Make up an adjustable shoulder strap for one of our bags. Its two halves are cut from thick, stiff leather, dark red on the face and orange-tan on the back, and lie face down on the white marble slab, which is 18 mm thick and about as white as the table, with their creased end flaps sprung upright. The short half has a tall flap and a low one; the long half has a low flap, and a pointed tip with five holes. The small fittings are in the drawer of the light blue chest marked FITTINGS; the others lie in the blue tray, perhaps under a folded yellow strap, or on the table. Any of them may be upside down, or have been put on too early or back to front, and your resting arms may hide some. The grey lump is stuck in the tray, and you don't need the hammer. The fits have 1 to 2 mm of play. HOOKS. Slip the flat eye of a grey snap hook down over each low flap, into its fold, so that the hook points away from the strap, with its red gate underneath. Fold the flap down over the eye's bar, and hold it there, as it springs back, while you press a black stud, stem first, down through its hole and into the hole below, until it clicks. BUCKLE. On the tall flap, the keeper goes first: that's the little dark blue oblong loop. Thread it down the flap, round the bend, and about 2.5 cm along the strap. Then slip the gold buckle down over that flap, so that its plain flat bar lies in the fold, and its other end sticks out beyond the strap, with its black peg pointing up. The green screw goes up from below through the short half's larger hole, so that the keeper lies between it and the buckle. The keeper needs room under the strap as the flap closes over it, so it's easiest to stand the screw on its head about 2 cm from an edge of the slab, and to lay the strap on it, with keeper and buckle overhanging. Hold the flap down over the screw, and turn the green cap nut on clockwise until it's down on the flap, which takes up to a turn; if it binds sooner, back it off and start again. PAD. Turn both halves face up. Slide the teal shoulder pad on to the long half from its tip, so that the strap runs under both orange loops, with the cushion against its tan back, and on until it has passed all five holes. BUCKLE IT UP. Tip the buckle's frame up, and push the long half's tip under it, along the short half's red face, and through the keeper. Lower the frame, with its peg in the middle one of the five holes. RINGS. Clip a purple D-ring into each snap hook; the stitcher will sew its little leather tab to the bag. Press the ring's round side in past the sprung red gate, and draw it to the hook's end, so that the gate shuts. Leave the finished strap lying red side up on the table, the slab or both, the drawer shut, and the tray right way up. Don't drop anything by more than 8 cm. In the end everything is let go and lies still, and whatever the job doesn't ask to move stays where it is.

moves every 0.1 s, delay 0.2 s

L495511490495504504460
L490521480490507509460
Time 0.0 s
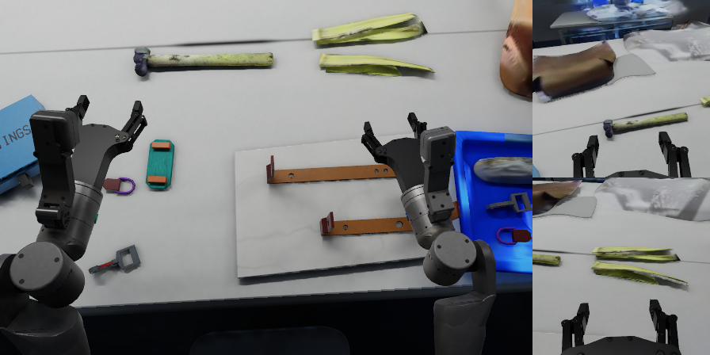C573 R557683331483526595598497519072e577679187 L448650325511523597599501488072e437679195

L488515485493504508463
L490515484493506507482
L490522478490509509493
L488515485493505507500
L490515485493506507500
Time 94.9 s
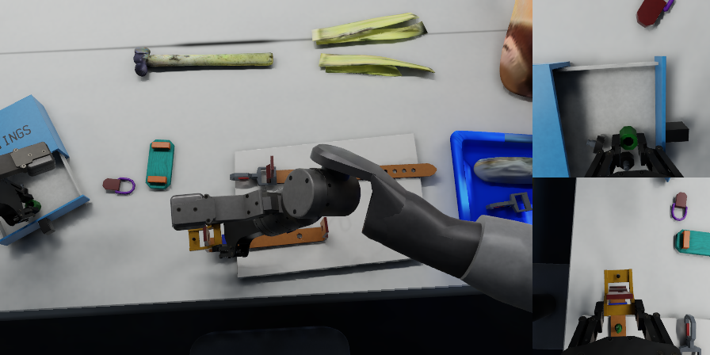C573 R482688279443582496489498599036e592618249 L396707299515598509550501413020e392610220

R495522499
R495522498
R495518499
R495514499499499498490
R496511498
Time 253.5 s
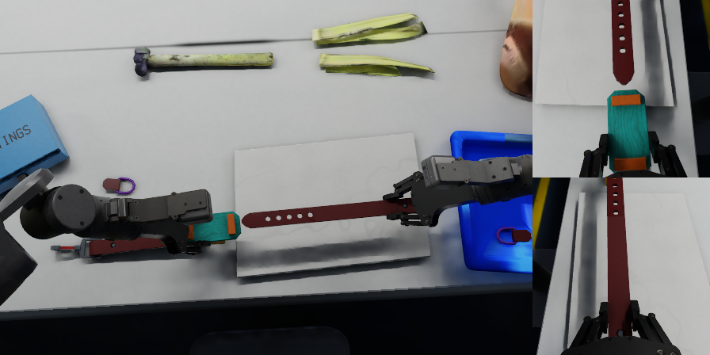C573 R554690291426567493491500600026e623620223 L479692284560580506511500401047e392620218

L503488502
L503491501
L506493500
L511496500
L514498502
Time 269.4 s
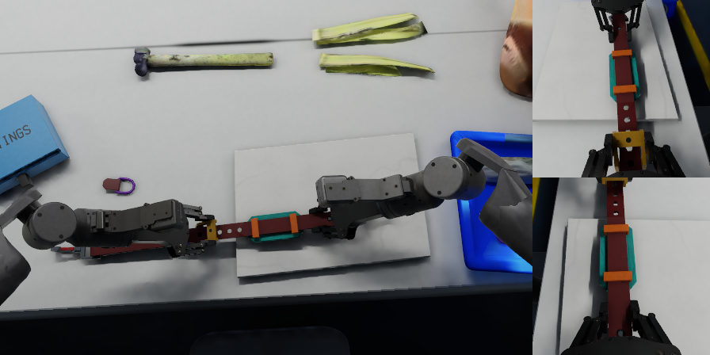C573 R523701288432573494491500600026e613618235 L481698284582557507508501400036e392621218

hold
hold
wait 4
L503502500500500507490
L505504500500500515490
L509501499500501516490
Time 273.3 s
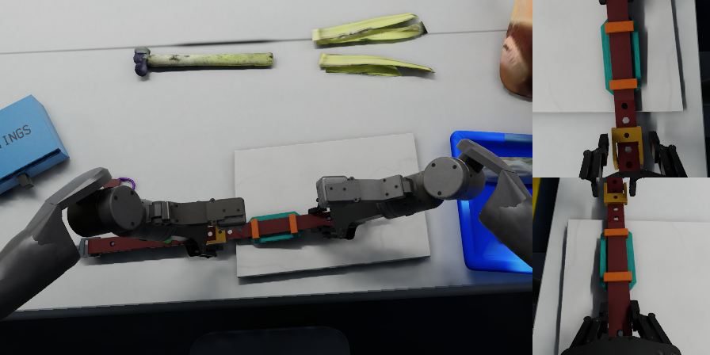C573 R524701288431572494490500600026e614619234 L483701284548588504508501400049e399614228

R499504500500500502490 L498492501
R499503499 L497492500
R499504499500500502490 L496492501
R499504500 L496492501
R500504500499500502490 L497492501
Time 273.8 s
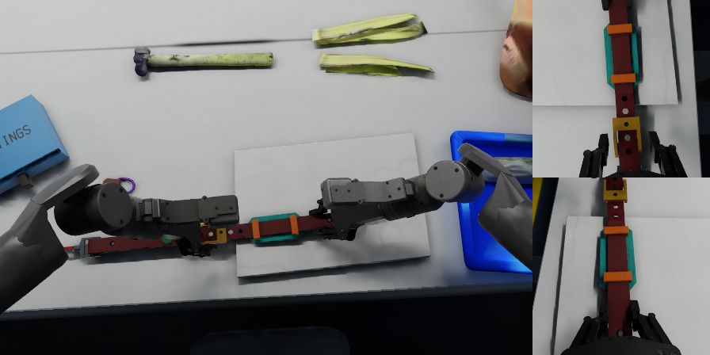C573 R524704288429570493490500600026e613621234 L481698284548588505508501400049e398612227

R500503500 L497493501
R499502500500500501517 L499495501
R498501500500500501517 L500497501
R499500500500500501513
hold
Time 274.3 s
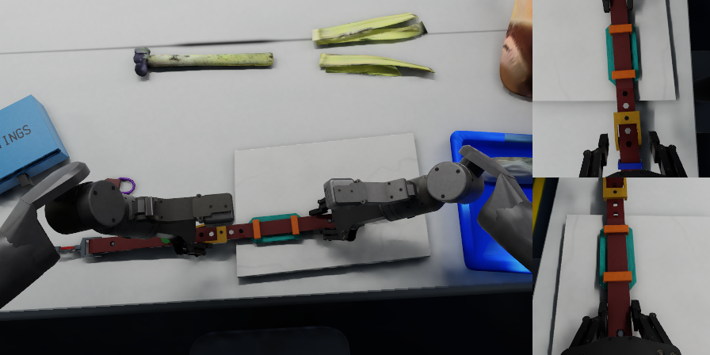C573 R524706288428569493490500600034e613623234 L480695284548588505508501400049e397611226

hold
hold
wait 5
R504496500 L487503507500501502484
R508493500 L474505514501503505484
R510490502 L466507520501503506489
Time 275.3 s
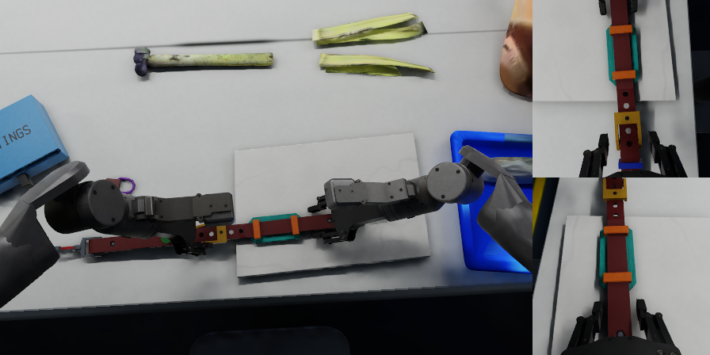C573 R524705288427568493490500600041e613623234 L479695284547588504507501400046e397610226

R506492502 L479504513501502504500
R506492502 L478504514501501504500
R508491500 L472505515500503505500
R511489501 L465507520501503506500
R507493501 L478505513501501504500
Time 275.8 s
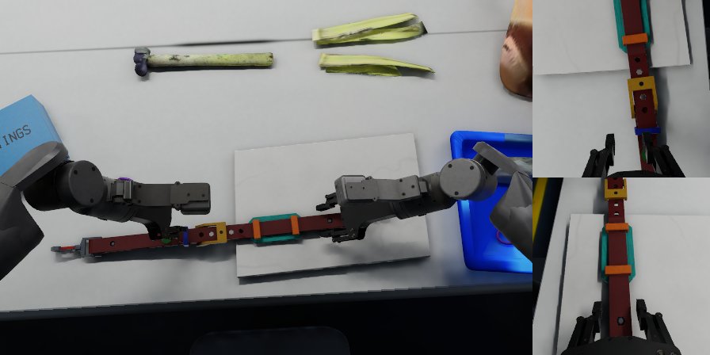C573 R528702288427568493490500600041e615621232 L467697290540592502502502400034e398609227

R517495500500501497491 L478504513500501504500
R529495497500501494491 L473505515500503505500
R538495497500502492494 L466506520501503506500
R524496498500502495500 L478505512500502504500
R523497498500502495500 L478505513500501504500
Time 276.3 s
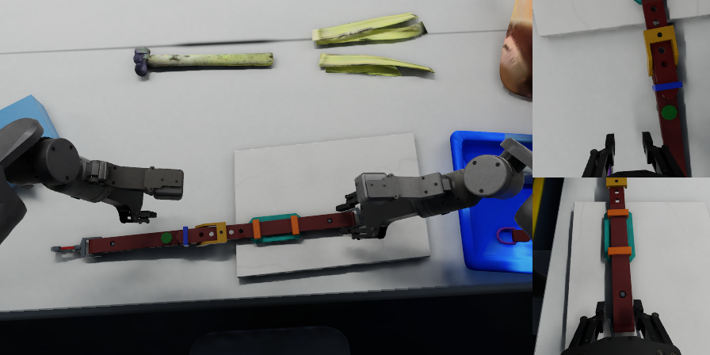C573 R538699287431572493492501600033e619618229 L453700297533595501496502400034e400608229

R530498495500501493500 L472506516500503505500
R538498496500502492500 L465508518500503506500
R524498498500501495500 L477506511500502504500
R524499498500501495500 L478506511500502504500
R531500496499502493500 L472507514500503505500
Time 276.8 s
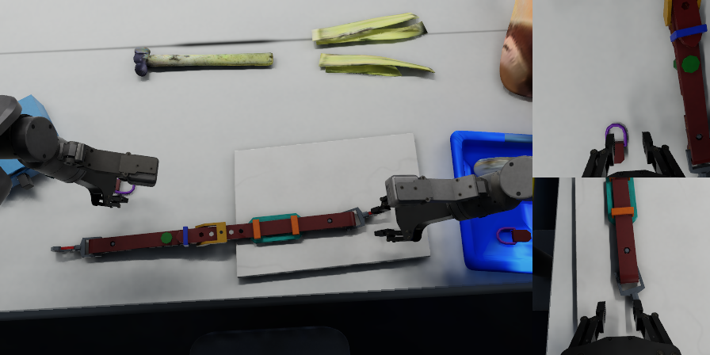C573 R552698286438578495494502600033e624613223 L440702304525597500491502400034e404608232

R538500496499503492500 L465508518500503506500
R523499498500501495500 L477506511499501504500
R524500498500501495500 L491504504
R532501496500502494500 L498503500
R539500496500503493500 L499502499e503493502
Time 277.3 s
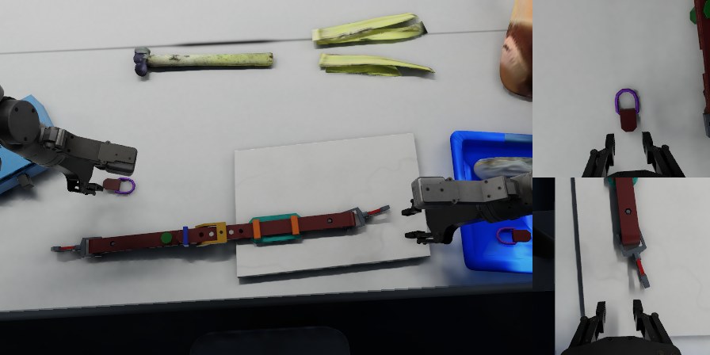C573 R565698285446584496497503600033e627611218 L429704310518598499487501401034e408610236

R524500498500502495500 L499502499e504491502
R523500498500502495500 L496500501
R531500496500502493500
R539500496500503492500
R524499498500502495500
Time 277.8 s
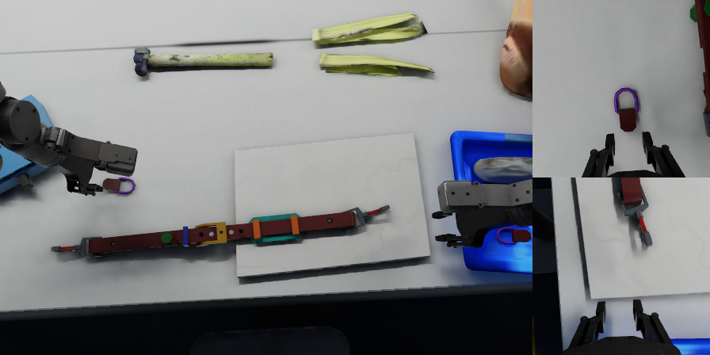C573 R580698284455589497500503600033e629609214 L428704310518598498487500401034e409609237

R524500498500502495500
R531501496501502493500
R539501495501503492500 Le503493502
R524500497500502496500 Le503493502
R523502498500502496500 L498499500
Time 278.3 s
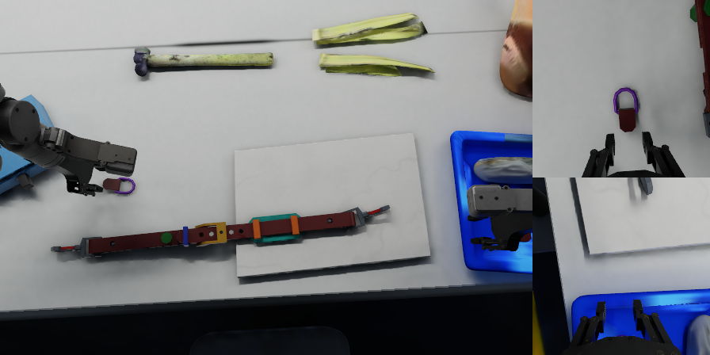C573 R596698282465594500504502600033e631608209 L428704310519598498487500401034e409608237

R531504497500502493500
R536504495500502493500
R523502497500501496500
R519504498500502496500
R518505498500501496500
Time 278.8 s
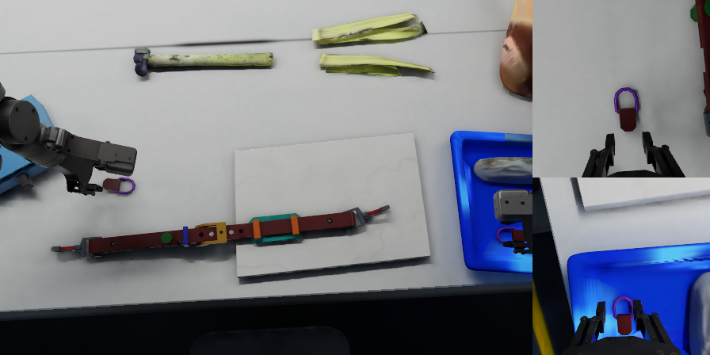C573 R609700281474597501507501600033e632608206 L428704310518598498487500401034e410607237

R518505498500501496500
R515505498500501497500
R512504498500501498500
R511504498500501498500
R509503498
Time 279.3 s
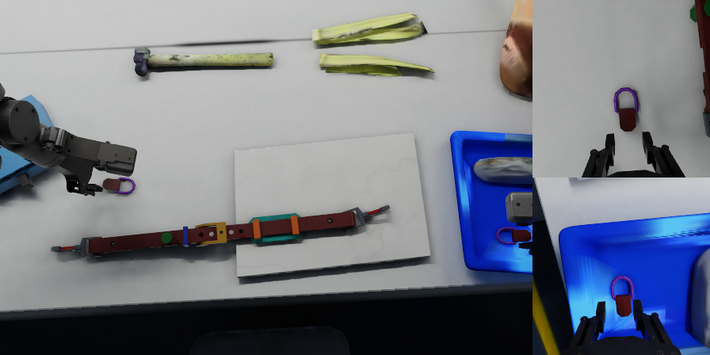C573 R617702281479598501509500600033e633608206 L428704310518598498487500401034e410607237

R509503498500501498500
R509503498
R509503498500501498500
R506502499
R503501499
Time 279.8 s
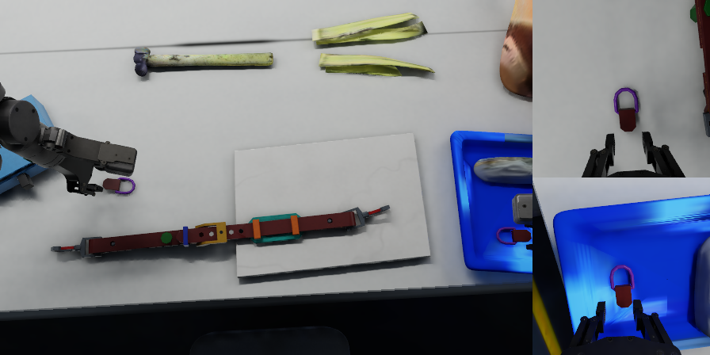C573 R621703280482598502510500600033e633608205 L428704310518598498487500401034e410607238

hold
hold
hold
hold
hold
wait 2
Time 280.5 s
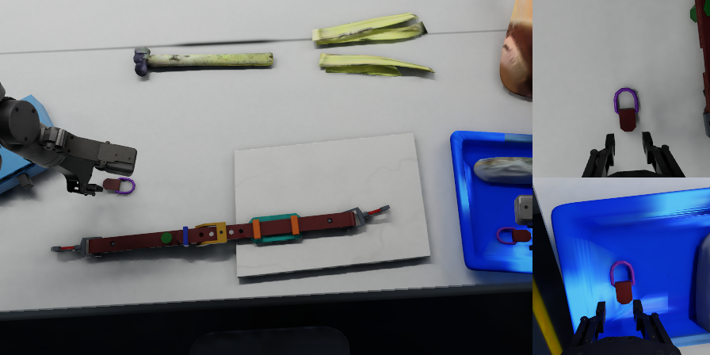C573 R622703280483598502510500599033e633608205 L428704310518598498487500401034e410607238

hold
R502504503500496500500 L502510499500499501500
R504507505500493500500 L504517499500498501500
R504507505500494499500 L503518496499498501500
R502509502 L501515497
R499510501 L501513499
R498510499 L501512499
R497506500 L500508499
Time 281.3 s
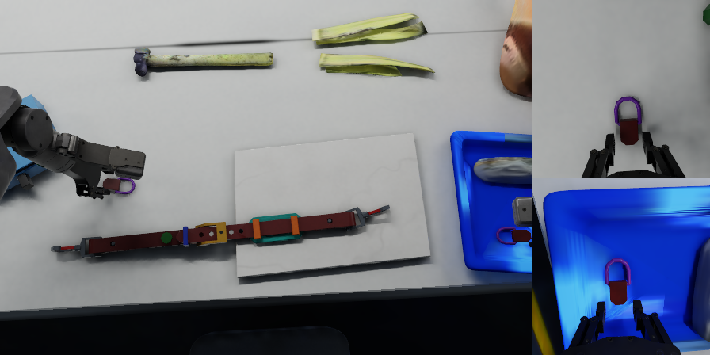C573 R624706282484599501503499600033e632609208 L430710310517599499489501401034e412609238

R497506500 L499504499500499500476
R497506501 L499502500500499500476
R498508500 L499501499500500500484
R498508500 L498501499500500500489
R498506499 L498501499500500500489
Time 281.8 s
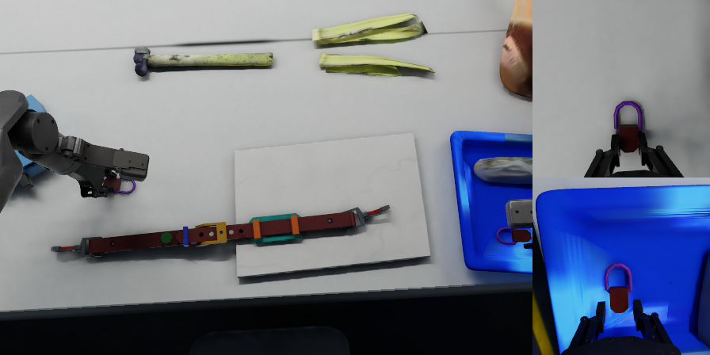C573 R623710282484599501503499600033e631609209 L430713310517599499490501401021e412611239

R498502500500500501477 L499501499500500500489
R498501500500500501477
R498501500500500500485
R498500500500500500489
R498500500500500500489
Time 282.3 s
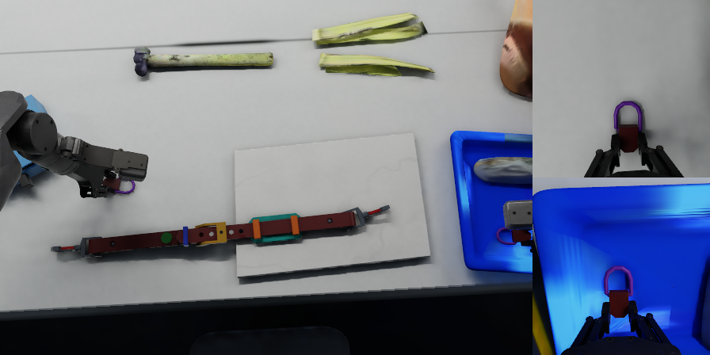C573 R623712282483599501503499600021e631610210 L430713310517598499490501401021e412611239

R499500500500500500489
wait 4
R499487500 L499486499
R499473500 L498471498
R487473507502498497490 L488470491501498506490
R475481511504496494490 L480478482501496511490
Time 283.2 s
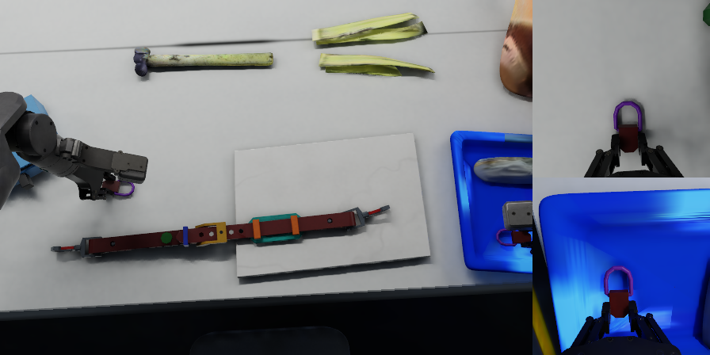C573 R622709281484599500503500600021e631609209 L430710308517599498489500401021e411609238

R470487509504495495490 L482486479500497510490
R470490508504495494490 L482488481501497510490
R468492509503495493490 L479490479502497512490e482490483
R465493510503494493490 L479490478502497511490e482494482
R465493510504495493490 L482491477501496510490
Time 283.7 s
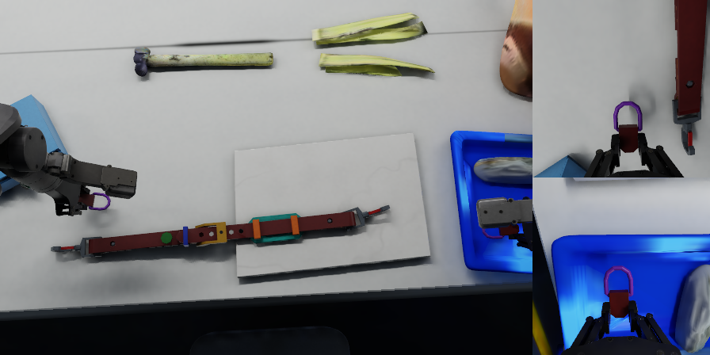C573 R611702284494600505497495600021e632607208 L420703298498600498495498400021e403599231

R464493510504495492490 L479490476501496512490
R466493509503494493490 L480491477501497511490
R466494509502494493490 L480491477502497511490e486498484
R466494509502495492490 L478491476502497512490e485501483
R465494509502494492490 L482493476502497510490
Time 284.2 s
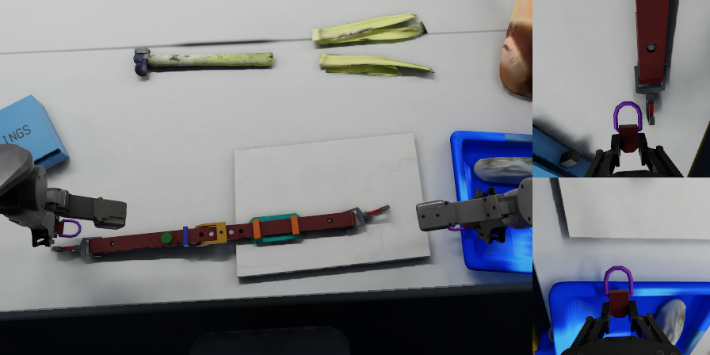C573 R594699288507599511488490599021e628606216 L409700285476597499502499400021e397596224

R466494509502494492490 L491495487501498505490
R467494509502495492490e477486531 L498496497
R469494508502495493490e476483529 L500496503
R482495506502497495490 L500497503
R485496505501498496490 L500497502
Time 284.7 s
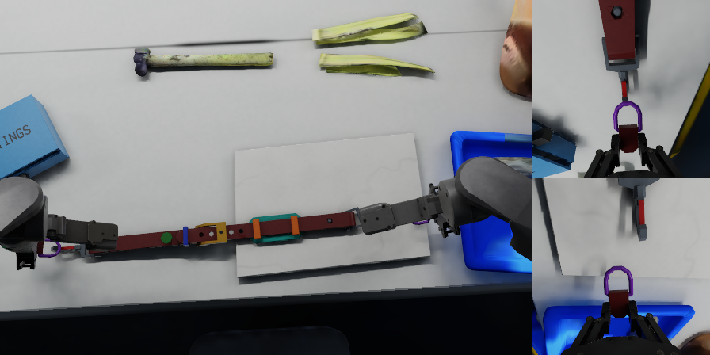C573 R577697291519597515478489597021e619603230 L403699278465594499505501400021e393596219

R485497505501498496490 L500497502e497504498
R484496506501497496490 L500498502e497505498
R488497504501498497490e483485513
R491497504501499498490e484483511
R495495505501499497490
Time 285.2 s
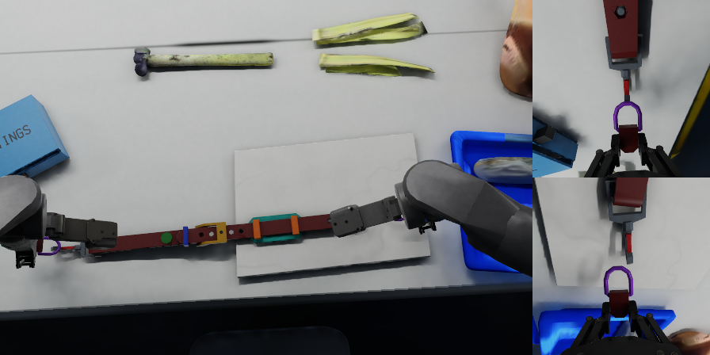C573 R569695293525595518473489596021e611599237 L403698278466594499505501400021e393597218

R494497504501499497490
R493498503
R493498503500499498490
R495498503e488489506
R497498503e491490504
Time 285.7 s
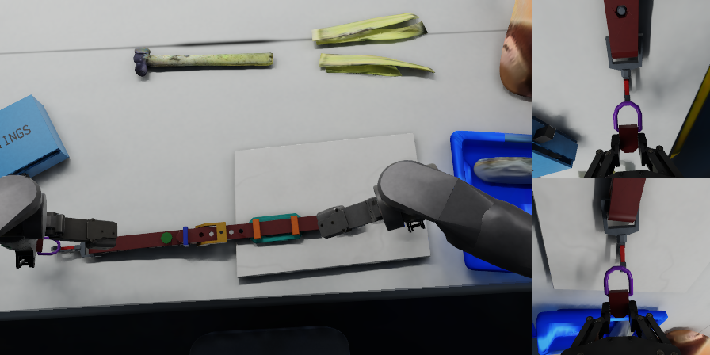C573 R565695294528594520471489595021e605595241 L403698278466594499505501400021e393597218

R501497504
R500499502
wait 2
R501504503499500498490 L501505499
R501508504498499497490 L502509499500498500490
R501512503498499498490 L502512499
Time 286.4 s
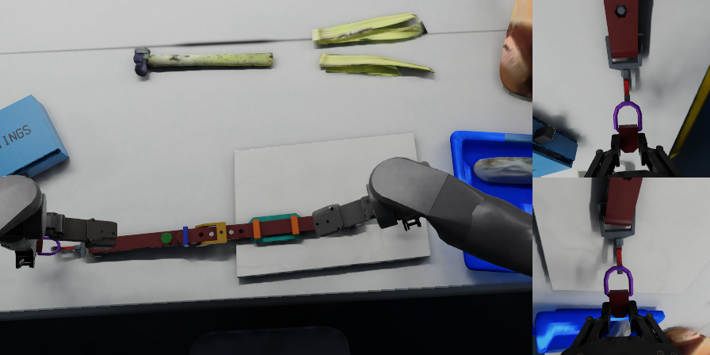C573 R564694295530594520470490595021e602593243 L403698278466594499505501400021e393597218

R502513502 L502512500
R504512502499500502490e500503501 L499512500500500498490
R505511501498500505490e506503496 L497511500500500496490
R509508502497500509490 L493510500500500491490
R509508502496500512490 L492508500500500487490
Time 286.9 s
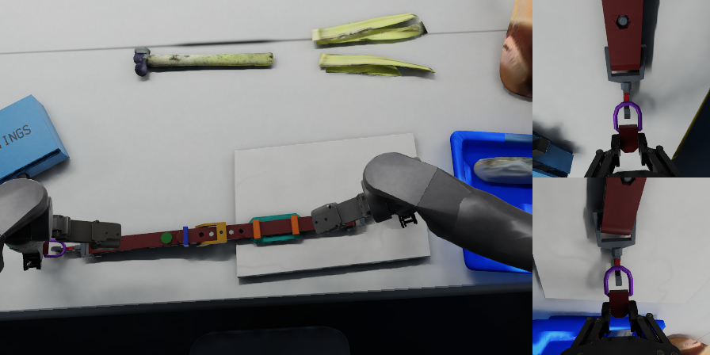C573 R565700296529594518469492595021e601595244 L403704278467594499507501400021e392600219

R510507503496500514490 L489507500501499485490
R509507503496500514490 L490506500501499485490
R508504502498501509490 L493504500501499491490
R505504501498500509490 L495504501501500491490
R502505501497499511490 L498505501501500488490
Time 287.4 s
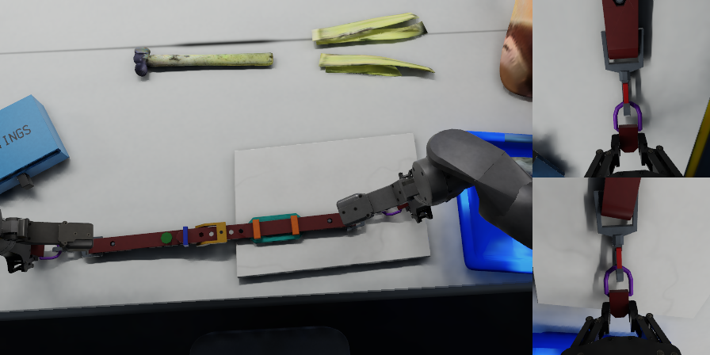C573 R568703297509599511469493595021e610598238 L399708277489599500507500400021e387603210

R506506502497501510490 L494505500501499489490
R504506502497501510490 L496505501500500489490
R503507501497500511490 L497506501500500488490
R503507501497500512490 L496506500501499489490
R503505501498501507514 L497504499500499494514
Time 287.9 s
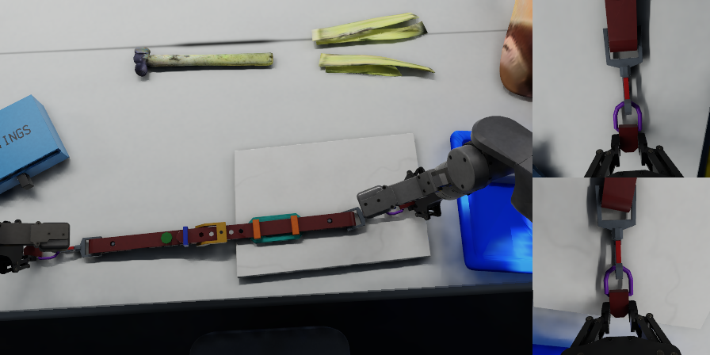C573 R569705298491599505469492595021e614601235 L398710277509600501507500400021e385606206

R503502501499501501513 L498502501500500499513
R500500500500500500510 L501500501500500500510
hold
hold
hold
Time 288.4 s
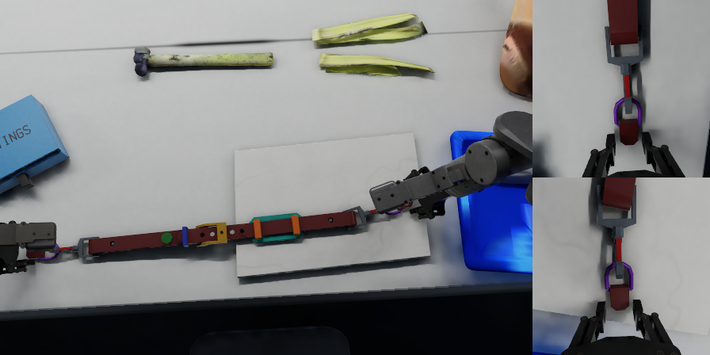C573 R570707298483599502470493595033e615604234 L397711277516599501508500400032e384607205

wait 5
R502492500 L499491500
R504483500 L497483500
R504478501 L496478501
R503477501 L496477501
R502473501 L498473501
R501469502 L499470502
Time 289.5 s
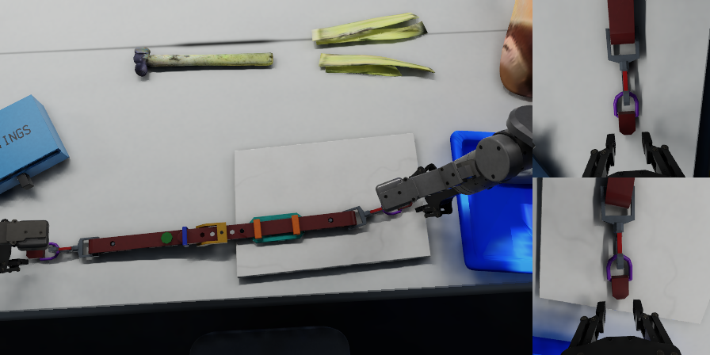C573 R571701298483598502470493595033e617601232 L396705277517599501508500400033e384606203

R500467502 L500468502
R499467502 L499468501
R499480502 L499480501
R499493502 L499492502
hold
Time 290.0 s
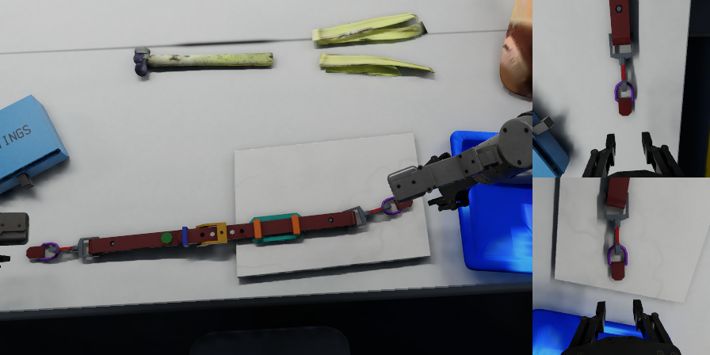C573 R572687298483599502469492595033e618597229 L396691277517599501508500400033e383603199

hold
hold
hold
hold
hold
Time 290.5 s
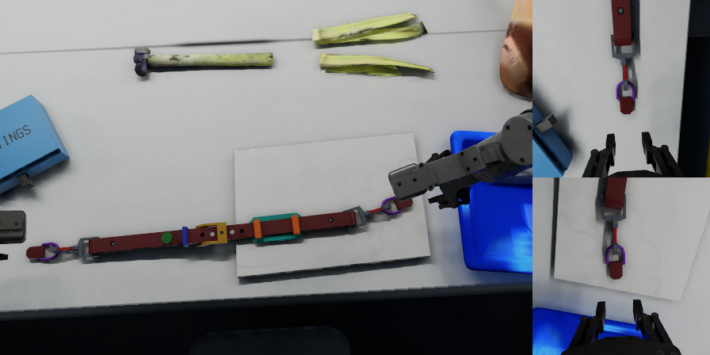C573 R572686298483598503470492595033e618596229 L396690277517599502508500400033e383603199

hold
hold
hold
hold
hold
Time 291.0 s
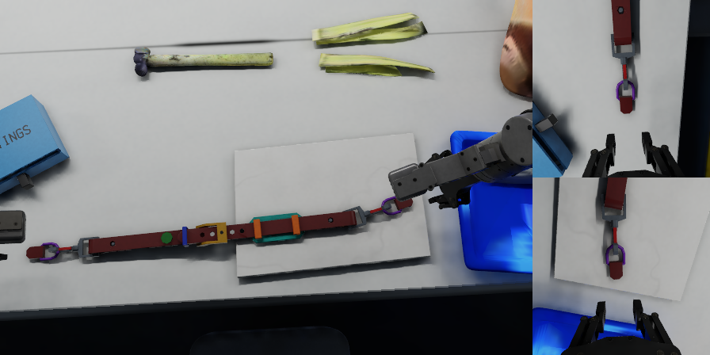C573 R572686298483598503470492595033e618596229 L396690277517599502508500400033e383603199

hold
hold
hold
hold
hold
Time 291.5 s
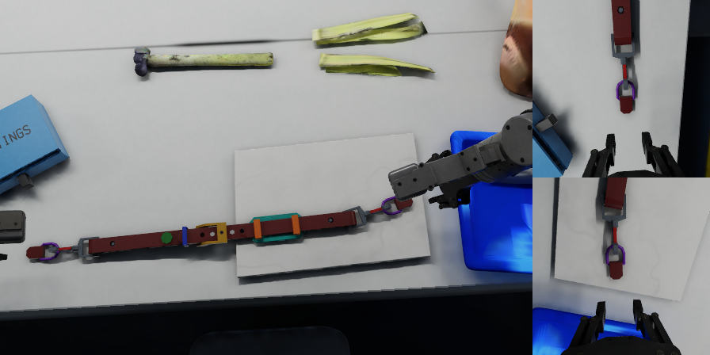C573 R572686298483598503470492595033e618596229 L396690277517599502508500400033e383603199

done
